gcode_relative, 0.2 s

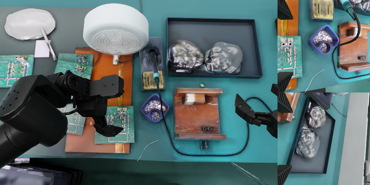R 476 -333 120, 77 23 -60, 28 -96 -1, 108. L 418 43 60, 0 -48 -88, -100 0 0, 108. Camera 273 -3 753, 28 0 -96, 1 -100 1

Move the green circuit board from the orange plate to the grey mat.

T2 G91 G1 X0.7 Y9.1 Z-7.4 A2.5 B0.1 C-0.4 S107.8
